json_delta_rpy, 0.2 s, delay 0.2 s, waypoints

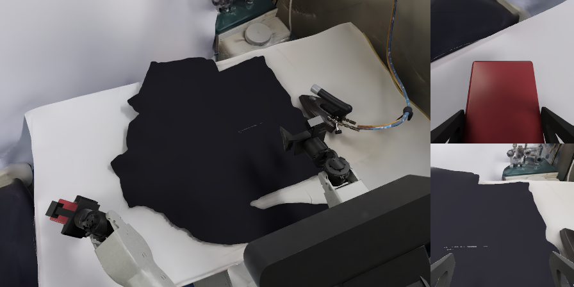R 451 -280 166, 94 3 -34, 3 -100 -1, 89. L 457 496 71, 47 62 -63, 80 -60 1, 72. Camera 174 107 992, 35 -14 -93, -36 -93 0

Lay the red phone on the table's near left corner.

{"right": {"position": {"x": 4.9, "y": -46.2, "z": 1.6}, "rotation": {"roll": -0.6, "pitch": 2.4, "yaw": 5.5}}, "left": {"position": {"x": -48.4, "y": 22.6, "z": 5.1}, "rotation": {"roll": 0.8, "pitch": -0.3, "yaw": 1.1}, "grip": 0.68}}
